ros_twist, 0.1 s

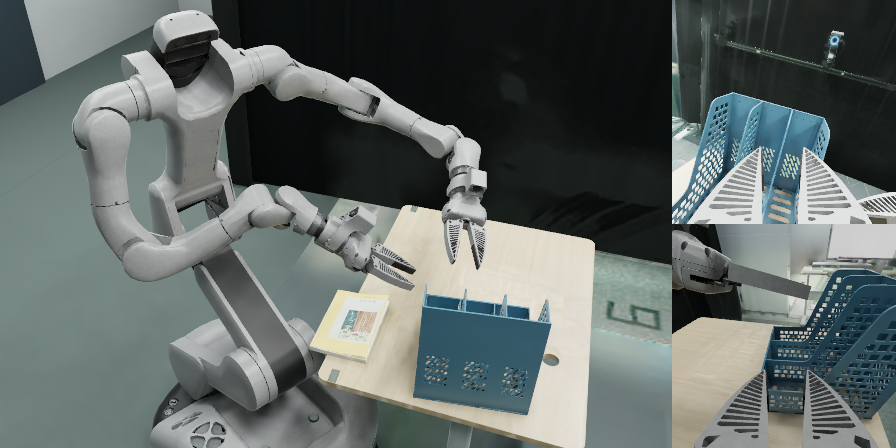R 301 259 189, 64 58 -51, 67 -75 0, 49. L 406 329 267, 66 -70 -27, -66 -71 24, 50. Base. Camera 1086 -619 1136, -63 53 -56, 64 77 0

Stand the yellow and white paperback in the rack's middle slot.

right_twist: {linear: {x: 0.072, y: -0.220, z: 0.035}, angular: {x: 0.13, y: -0.05, z: 0.07}}
right_gripper: {position: 0.050}
left_twist: {linear: {x: -0.291, y: -0.042, z: -0.119}, angular: {x: -0.65, y: 0.34, z: 0.38}}
left_gripper: {position: 0.054}
cmd_vel: {linear: {x: 0.000, y: 0.000}, angular: {z: 0.00}}
